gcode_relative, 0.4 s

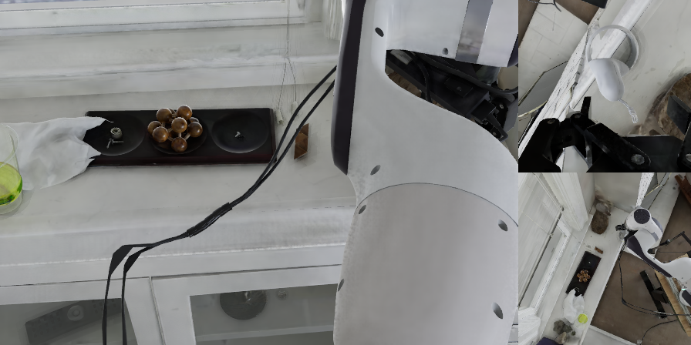R 628 286 150, 14 0 -99, 23 97 4, 80. Camera -9 117 748, 52 40 -75, 61 -79 1

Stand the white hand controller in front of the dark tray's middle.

G91 G1 X1.4 Y-7.9 Z2.4 A0.1 B-0.2 C-1.3 S79.4
